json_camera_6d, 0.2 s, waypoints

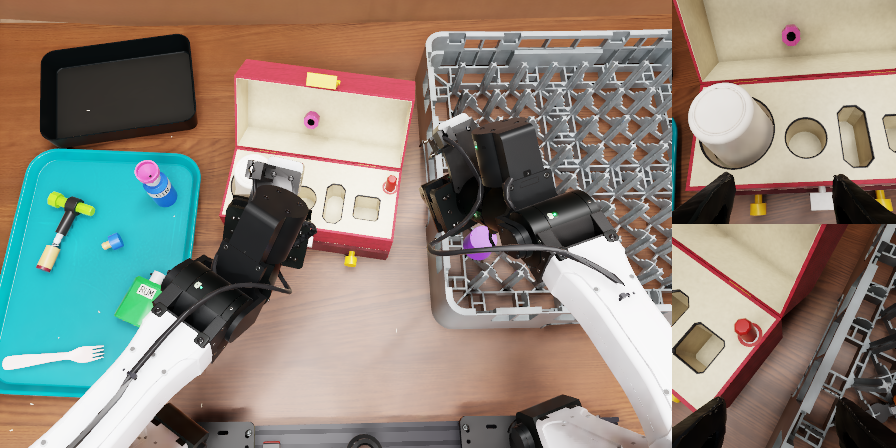R 146 -54 772, -30 -23 93, 88 -44 17, 49. L -78 -23 752, 9 -46 88, 98 21 1, 45. Camera 907, 1 -33 -94
{"right": {"position": [0.146, -0.054, 0.772], "rotation": [-0.367, -0.868, -0.334, 0.881, -0.440, 0.174], "gripper": 0.049}, "left": {"position": [-0.078, -0.023, 0.752], "rotation": [0.184, -0.865, -0.467, 0.979, 0.205, 0.006], "gripper": 0.045}}

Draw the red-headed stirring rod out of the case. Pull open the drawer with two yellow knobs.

{"right": {"position": [0.103, -0.078, 0.799], "rotation": [-0.514, -0.825, -0.235, 0.807, -0.558, 0.195], "gripper": 0.040}, "left": {"position": [-0.107, 0.043, 0.794], "rotation": [0.219, -0.858, -0.465, 0.975, 0.213, 0.065], "gripper": 0.044}}
